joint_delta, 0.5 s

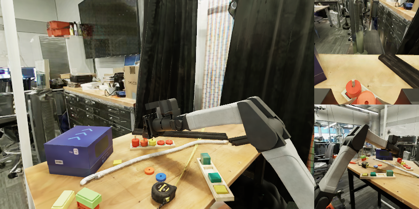R joints 1 127 106 3 0 0, 647 15 70, 95 2 -31, 2 -100 0, 32. Camera 67 476 393, 72 -66 -23, -68 -73 -2

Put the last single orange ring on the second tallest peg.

R501535534505500499488
